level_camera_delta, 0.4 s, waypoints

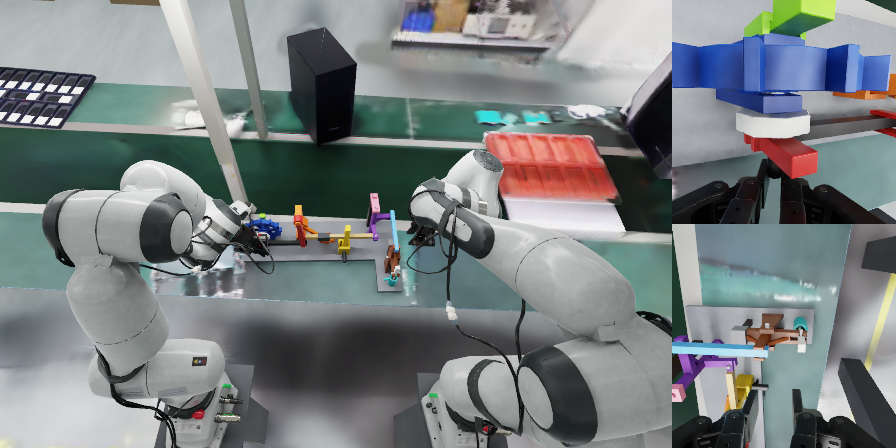R 238 903 523, -25 97 3, 4 4 -100, 32. L -214 1113 576, 48 88 1, 88 -48 2, 14. Camera 1185, 2 85 53, 100 -2 0

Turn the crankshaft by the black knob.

R499500500500500500499 L508487503501500497487
